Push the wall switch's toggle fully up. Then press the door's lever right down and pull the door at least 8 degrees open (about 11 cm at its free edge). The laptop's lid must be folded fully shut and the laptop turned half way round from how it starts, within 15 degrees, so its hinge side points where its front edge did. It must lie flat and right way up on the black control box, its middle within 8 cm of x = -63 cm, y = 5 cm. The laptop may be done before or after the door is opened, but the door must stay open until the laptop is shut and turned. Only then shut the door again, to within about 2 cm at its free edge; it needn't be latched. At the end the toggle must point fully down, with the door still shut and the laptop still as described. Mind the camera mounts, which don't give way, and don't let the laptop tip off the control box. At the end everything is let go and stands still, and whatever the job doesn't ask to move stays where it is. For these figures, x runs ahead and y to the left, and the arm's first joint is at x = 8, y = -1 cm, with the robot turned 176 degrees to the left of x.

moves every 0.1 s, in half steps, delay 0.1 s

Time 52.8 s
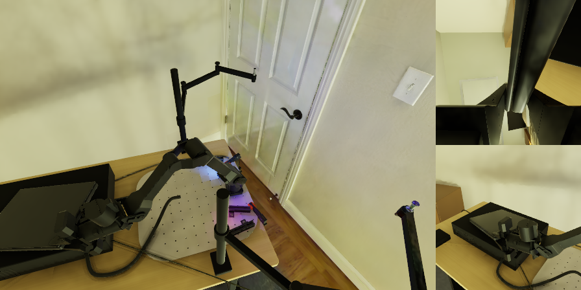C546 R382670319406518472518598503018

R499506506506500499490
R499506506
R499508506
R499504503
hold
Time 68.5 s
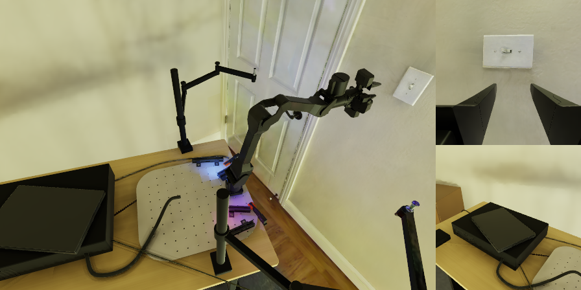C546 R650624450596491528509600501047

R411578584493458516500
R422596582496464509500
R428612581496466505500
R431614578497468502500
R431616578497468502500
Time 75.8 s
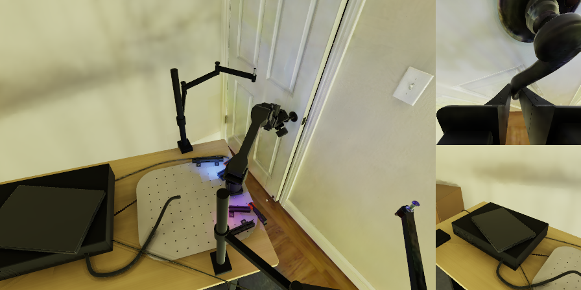C546 R598737536552553566544549425007

R527498514
R522498510
R518496510
R513496509506500501514
R510492508509500504505
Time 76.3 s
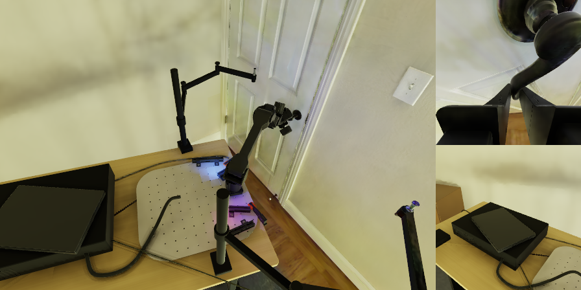C546 R604737539552553567545549425008

R504488510519500512500
R499486510528500518490
R497474511545500531500
R495460515560498540500
R496450512569498546526
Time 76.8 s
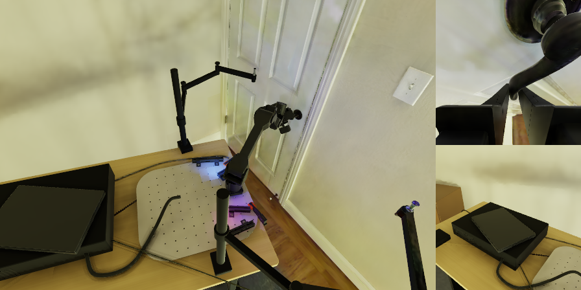C546 R602731544543542580536573442012

R497446507572498547526
R498450501560498540514
R497458499549496533500
R500472500531498519500
R500482500518498510500
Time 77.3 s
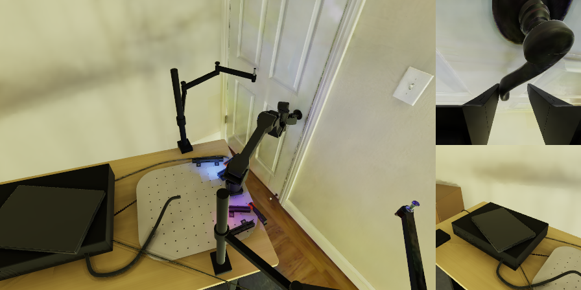C546 R602722544534512593505599486038

R501486502508500502500
R501490502
R503492501
R501492502
R501492502
R501494502
hold
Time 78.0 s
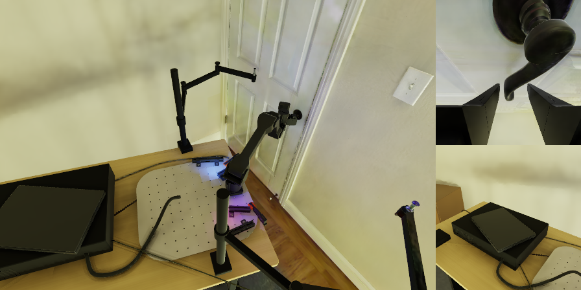C546 R602721545533508594503600491038

R500496500
hold
hold
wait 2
R498500497
R497500492
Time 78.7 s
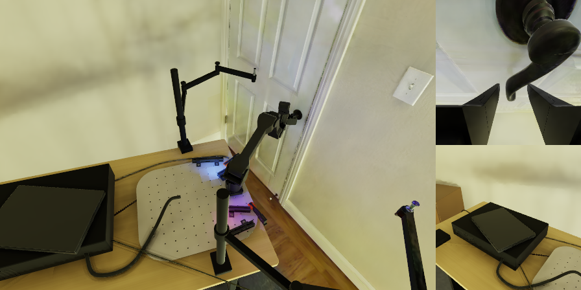C546 R602720544533507594503600491038

R489500471
R482498452
R475494426498500501509
R472490409498500501509
R484462399500506500526
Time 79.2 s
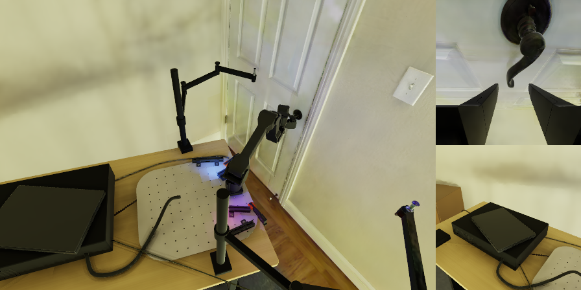C546 R598719533534508594502600491046

R502436395501514502519
R521404397502520503510
R533390399502524503500
R540380402504526502500
R542382401504526502500
